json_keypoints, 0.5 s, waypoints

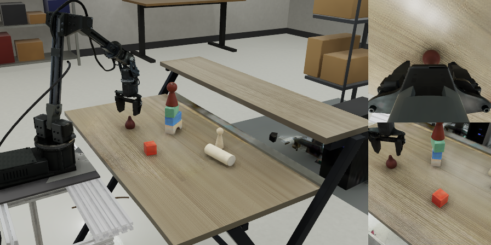R 263 153 61, -1 0 -100, 49 -87 -1, 50. Camera -170 -907 498, 47 79 -39, 86 -51 1
{"arm": {"points": [263.8, 152.5, 180.9, 245.6, 183.4, 61.1, 280.2, 122.5, 60.6]}}

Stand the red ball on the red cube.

{"arm": {"points": [261.6, 153.5, 140.8, 244.9, 184.8, 20.8, 280.3, 123.7, 20.7]}}
